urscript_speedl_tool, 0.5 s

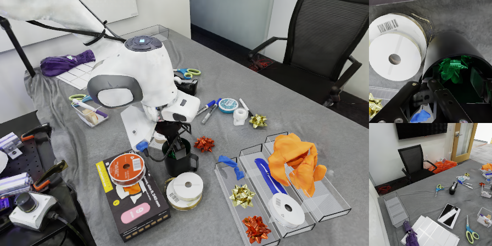R -51 525 452, 11 99 5, -37 0 93, 47. Camera 609, -4 67 74, 100 5 0

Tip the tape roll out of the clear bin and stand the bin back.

speedl(in_tool([-0.003, 0.001, -0.013, 0.00, 0.00, 0.00]), a=5)
rq_move(121)
